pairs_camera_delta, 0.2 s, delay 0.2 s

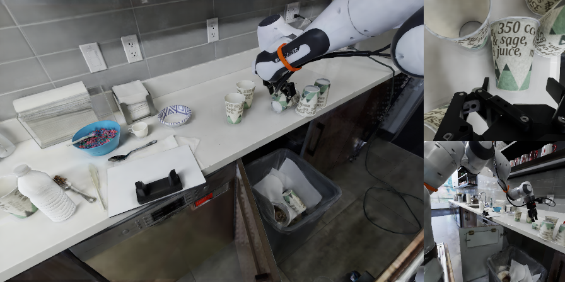R 299 -192 899, 36 54 77, 59 51 -63, 88. Camera 538, -6 -75 -66

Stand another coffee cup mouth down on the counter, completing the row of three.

position x=-1 y=+0 z=+2 rotation rx=+0.1 ry=-0.1 rz=-0.1 grip=+1
